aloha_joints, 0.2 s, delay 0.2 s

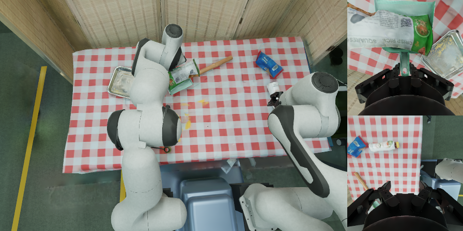R joints 0 -41 -1 -153 0 113 45, 334 -255 305, 1 0 -100, -100 1 -1, 85. L joints 1 39 -12 -91 20 136 86, 719 149 103, 14 9 -99, -45 89 2, 26. Camera 102 161 1175, 29 -2 -96, -7 -100 0
[0.010, 0.688, -0.205, -1.590, 0.347, 2.365, 1.509, 0.30, -0.002, -0.712, -0.014, -2.676, -0.004, 1.979, 0.782, 1.00]

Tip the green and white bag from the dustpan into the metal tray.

[0.139, 0.759, -0.260, -1.501, 0.333, 2.377, 1.827, 0.00, -0.002, -0.712, -0.014, -2.676, -0.004, 1.979, 0.782, 1.00]
